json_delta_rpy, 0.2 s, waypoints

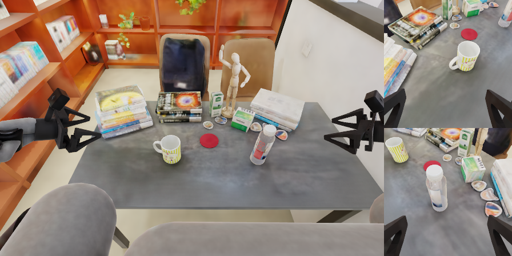R 457 -360 268, 55 67 -50, 77 -64 0, 89. L 459 361 265, 56 -67 -50, -77 -64 0, 89. Base. Camera 65 60 674, 69 0 -72, 1 -100 1

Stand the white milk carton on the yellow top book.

{"right": {"position": {"x": 0.4, "y": 0.5, "z": 0.0}, "rotation": {"roll": -0.4, "pitch": 0.0, "yaw": -0.1}}, "left": {"position": {"x": 0.0, "y": 0.8, "z": 0.0}, "rotation": {"roll": 0.1, "pitch": 0.1, "yaw": 0.4}}, "base": {"forward": 9.7, "left": -0.6, "turn_left": 0.0}}
